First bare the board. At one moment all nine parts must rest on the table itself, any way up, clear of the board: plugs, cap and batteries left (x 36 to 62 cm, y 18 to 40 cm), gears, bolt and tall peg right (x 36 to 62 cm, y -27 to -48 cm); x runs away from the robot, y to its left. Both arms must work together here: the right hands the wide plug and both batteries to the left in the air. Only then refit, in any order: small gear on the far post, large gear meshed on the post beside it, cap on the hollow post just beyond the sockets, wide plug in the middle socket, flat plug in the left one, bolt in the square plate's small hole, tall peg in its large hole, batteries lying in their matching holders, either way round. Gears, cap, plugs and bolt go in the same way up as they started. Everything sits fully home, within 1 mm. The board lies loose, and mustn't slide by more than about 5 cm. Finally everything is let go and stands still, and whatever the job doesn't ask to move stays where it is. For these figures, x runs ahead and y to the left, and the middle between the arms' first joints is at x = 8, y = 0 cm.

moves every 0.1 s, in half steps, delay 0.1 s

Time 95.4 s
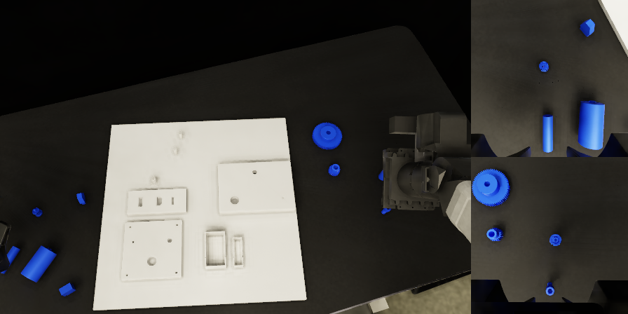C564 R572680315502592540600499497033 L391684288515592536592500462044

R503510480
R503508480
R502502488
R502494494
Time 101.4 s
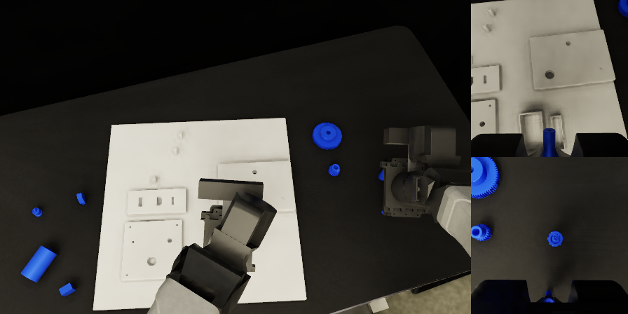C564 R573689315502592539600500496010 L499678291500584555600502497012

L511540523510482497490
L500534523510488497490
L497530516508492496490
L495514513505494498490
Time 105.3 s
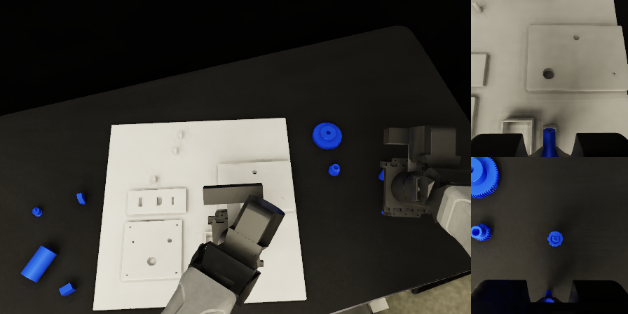C564 R573689315502592539600500496010 L499688295498586551600499506012

L499512478468502501490
L497510478474500501490
L500510477480502502490
L502512482485502501490
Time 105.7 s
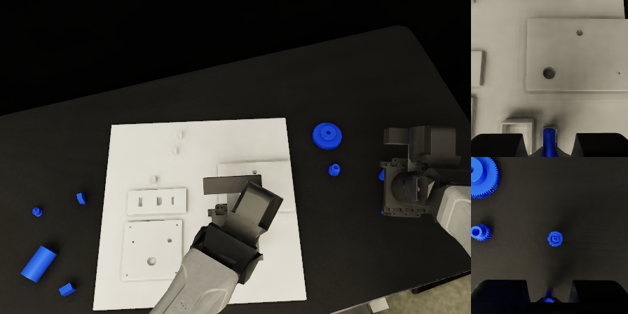C564 R573689315502592539600500496010 L499688295498589545600499506012

L504512489485502501490
L502512488485502501490
L502512488487500502490
L502512488487500502490
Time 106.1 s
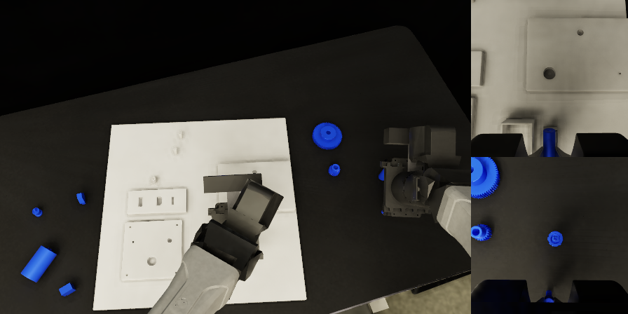C564 R573689315502592539600500496010 L499688295498590544600499507012

L503512486487502502490
L503512486487502500490
L503512486489502500490
L502512488489500500490
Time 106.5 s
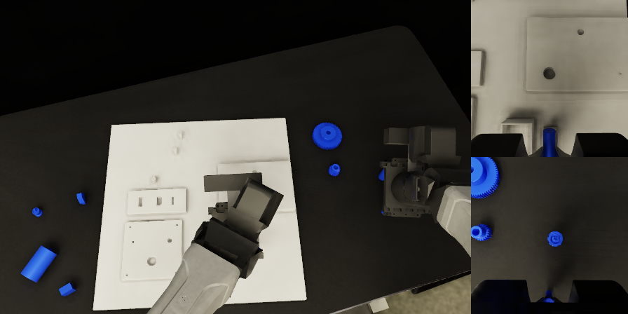C564 R573689315502592539600500496010 L499688295498590543600500507012

L502512488491500501490
L500512487492500499490
L500512487494502500490
L502512488
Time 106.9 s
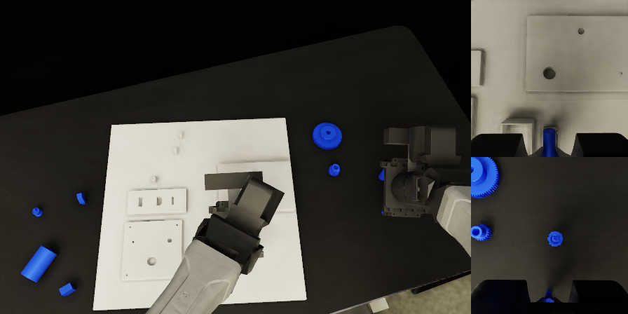C564 R573689315502592539600500496010 L499688295497591541600500507012

L502512488
L500512487
L502506488504500499490
L502498488515500501490
L500498481525500502490
L497496478533500503490
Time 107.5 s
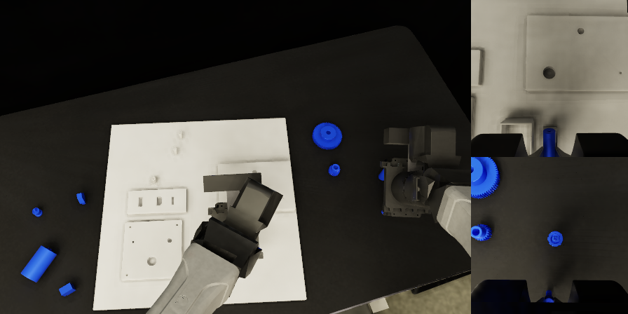C564 R573689315502592539600500496010 L499689294499589545600498506012

L497492480530500506490
L494490481523498506490
L493492483506498506490
L491496482494498504490
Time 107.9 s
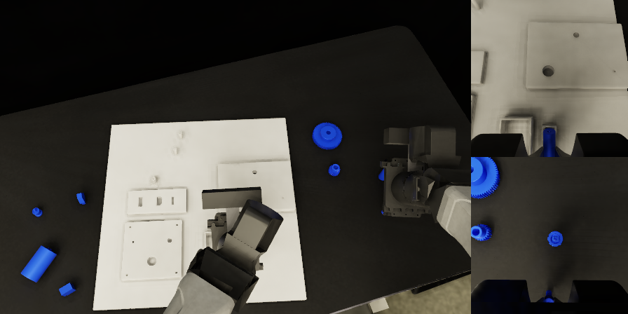C564 R573689315502592539600500496010 L499689294499584555600497506012

L491498482485500505490
L493498483479500505490
L494500481473500503490
L496502482472500501490
